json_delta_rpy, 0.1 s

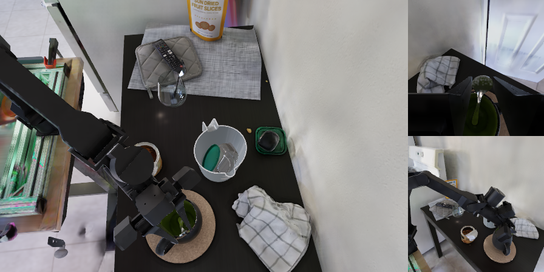R 391 -341 172, 55 -63 -55, -78 -62 -7, 27. Camera 432 -410 714, 3 45 -89, 100 -7 0

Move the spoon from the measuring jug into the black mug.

{"arm": {"position": {"x": -0.1, "y": 0.1, "z": -0.4}, "grip": 0.61}}
